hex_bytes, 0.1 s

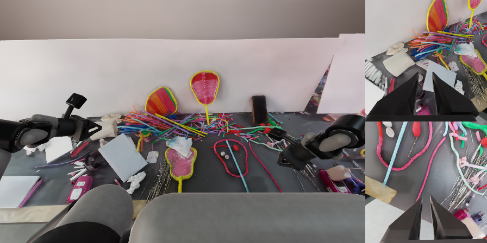R 380 488 259, -7 98 18, 82 -4 58, 16. L -333 388 354, 31 69 65, 91 -1 -42, 30. Base. Camera 592, 0 71 70, 100 0 0

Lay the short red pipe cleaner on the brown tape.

7E28E87F97DC8058A8D0A800800800800800800AAE800800800
